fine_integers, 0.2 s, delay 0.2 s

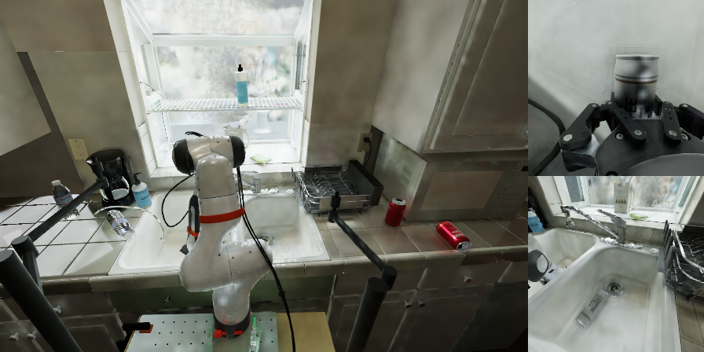R 350 152 -219, -1 -2 -100, 63 78 -2, 58. Camera -478 -87 735, 88 -2 -48, -3 -100 0
35020,15182,-21909,-10480,-29584,330,5837

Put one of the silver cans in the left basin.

35544,15892,-23119,-10506,-29589,26,5827
